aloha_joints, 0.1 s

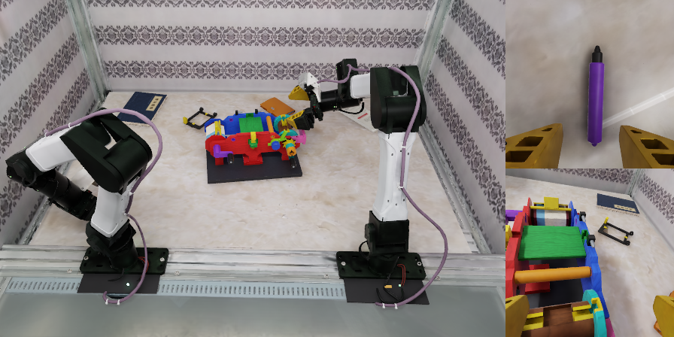R joints 6 114 80 -19 -66 -61, 430 -106 152, 15 93 -34, 98 -9 18, 88. L joints 64 66 34 -58 22 93, 119 416 48, 33 -15 -93, -46 -89 -2, 37. Camera -534 -14 820, 73 2 -69, 2 -100 0
[1.122, 1.150, 0.598, -1.013, 0.386, 1.630, 0.40, 0.107, 1.984, 1.395, -0.338, -1.153, -1.073, 0.95]

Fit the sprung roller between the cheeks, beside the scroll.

[1.060, 1.181, 0.546, -0.819, 0.371, 1.519, 0.41, 0.107, 1.987, 1.400, -0.342, -1.150, -1.070, 0.94]
